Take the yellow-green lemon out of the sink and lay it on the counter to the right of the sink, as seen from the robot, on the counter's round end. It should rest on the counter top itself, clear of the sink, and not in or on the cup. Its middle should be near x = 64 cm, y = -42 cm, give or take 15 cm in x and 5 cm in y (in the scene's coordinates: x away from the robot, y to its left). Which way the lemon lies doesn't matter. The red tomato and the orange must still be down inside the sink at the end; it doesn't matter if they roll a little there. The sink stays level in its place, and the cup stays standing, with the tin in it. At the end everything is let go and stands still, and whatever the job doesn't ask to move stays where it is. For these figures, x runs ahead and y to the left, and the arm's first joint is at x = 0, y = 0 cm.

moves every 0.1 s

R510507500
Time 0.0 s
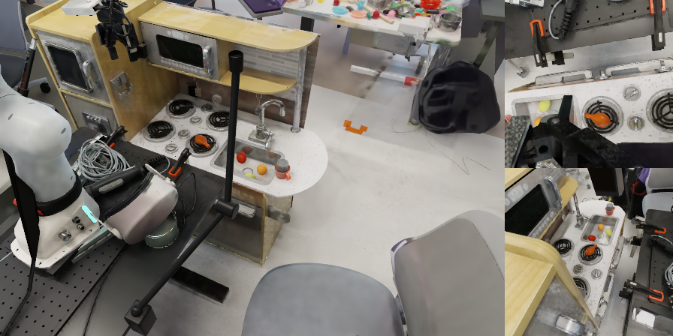C547 R407642488511595472419525553087e378534397

R520514499501500501500
R542529499502499502500
R561541499503498503500
R574551498503497504500
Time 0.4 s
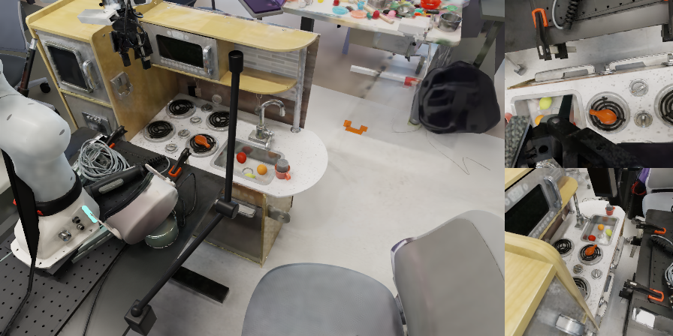C547 R416648488510596473419523553087e381534399

R578556498503497504500
R577559499502497504500
R576560500502496504500
R574561501503496504500
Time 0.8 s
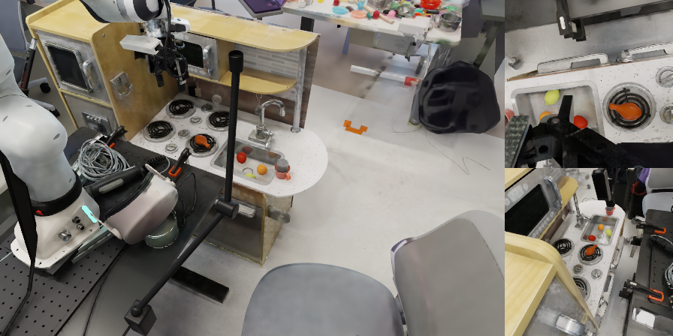C547 R441667485505597477417517553087e393537410

R575561504503496504500
R576562505503496504495
R576564506503496504495
R575567506503496504495
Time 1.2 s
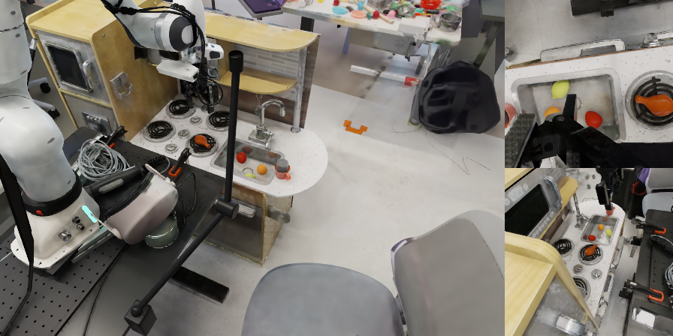C547 R462685484501598481415511552082e408545421

R574570506503496504500
R572573505503496504500
R570576506503497504500
R565580505504497504500
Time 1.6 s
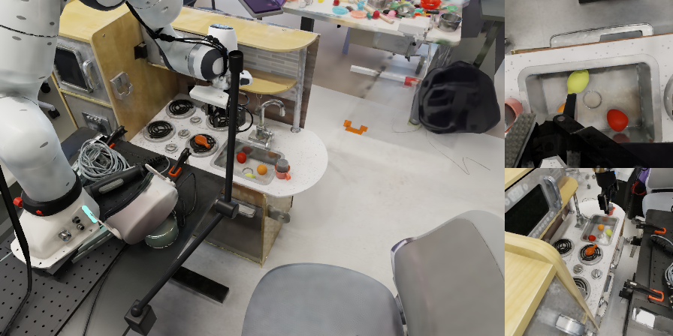C547 R482706482498598483414507550081e425559430

R562583506504497504500
R554587505505497505500
R549590505505498505500
R537585506504498503500
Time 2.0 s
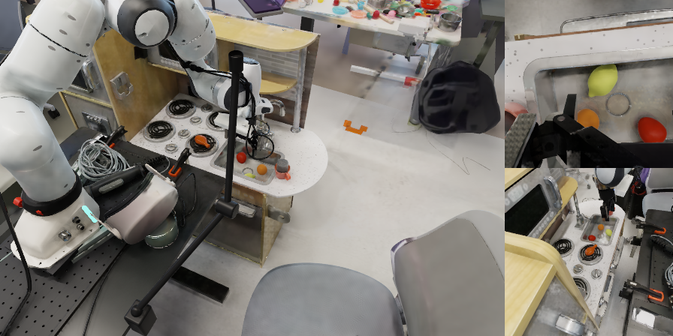C547 R496730479494599485413502549081e440579435

R528579507504499502500
R518561509503499501500
R513545510503499500500
R510525511
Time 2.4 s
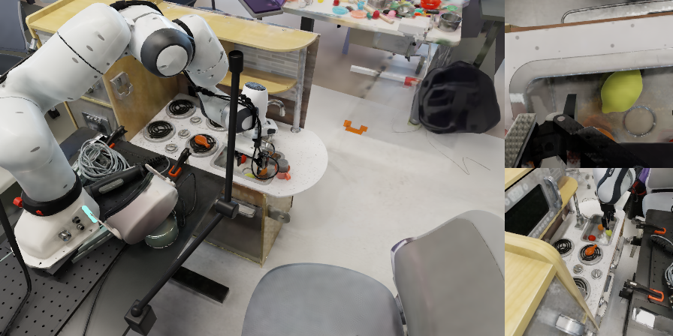C547 R499748478492599486413500549081e446594437

R510511510
R509503509
R507500508
R505500506
